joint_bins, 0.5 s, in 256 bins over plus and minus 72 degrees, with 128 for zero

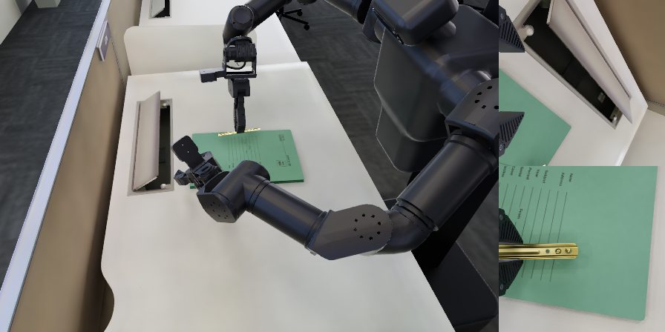R joints -102 -73 116 -101 -142 54 -34, 388 -296 59, 4 23 -97, 8 -97 -23, 16. L joints -62 26 -66 -78 63 40 -19, 560 -97 101, 25 -78 -57, -85 -46 25, 64. Camera 530 667 833, -13 -70 -70, -98 18 0

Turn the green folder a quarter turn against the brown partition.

134 155 132 117 117 99 98 21 128 125 129 133 130 130 128 154
